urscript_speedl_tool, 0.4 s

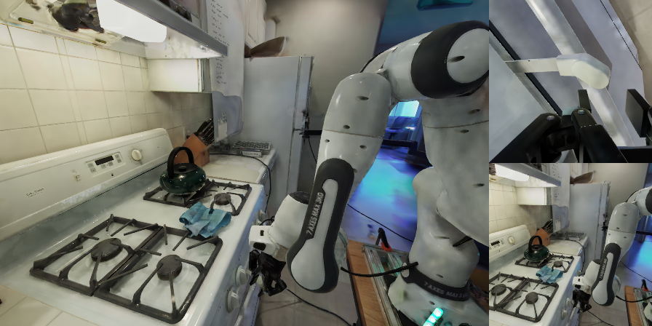R 61 559 439, -28 96 8, 61 24 -75, 34. Camera 451, 1 33 94, 100 -4 0

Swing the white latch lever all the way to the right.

speedl(in_tool([0.000, 0.000, 0.019, 0.00, 0.00, -0.01]), a=5)
rq_move(154)
